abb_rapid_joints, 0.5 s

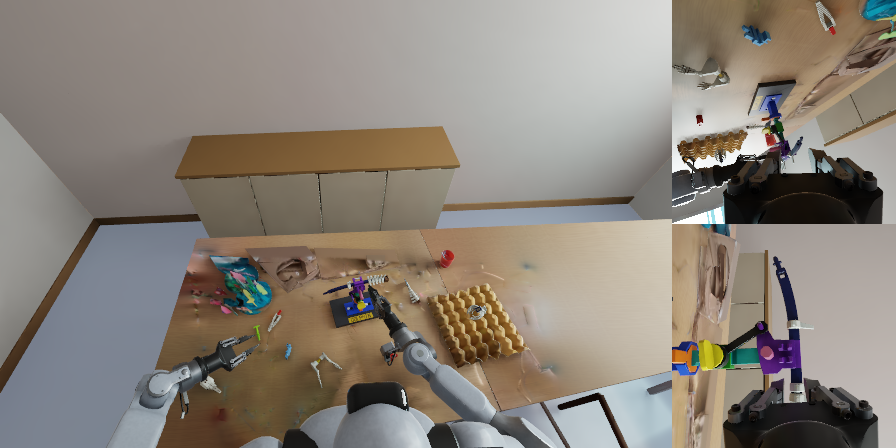R joints -54 47 -9 112 -52 -17 2, 552 -76 211, 90 44 3, -2 -1 100, 23. L joints -27 27 77 -114 127 16 -48, 353 323 262, 58 -71 -41, 82 51 26, 32. Camera -54 53 1290, 66 -1 -75, -4 -100 -2
T_ROB_R: MoveAbsJ [-54.2,47.4,-9.4,111.5,-52.4,-16.9,1.6], vmax, fine, tool0;
T_ROB_R: g_MoveTo 23.0;
T_ROB_L: MoveAbsJ [-26.8,27.2,77.1,-113.7,127.3,16.2,-48.4], vmax, fine, tool0;
T_ROB_L: g_MoveTo 31.5;

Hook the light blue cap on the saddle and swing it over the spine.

T_ROB_R: MoveAbsJ [-63.4,34.2,-2.4,119.7,-45.0,-14.4,4.7], vmax, fine, tool0;
T_ROB_R: g_MoveTo 23.9;
T_ROB_L: MoveAbsJ [-20.4,27.7,76.5,-122.5,127.8,3.3,-35.5], vmax, fine, tool0;
T_ROB_L: g_MoveTo 31.0;
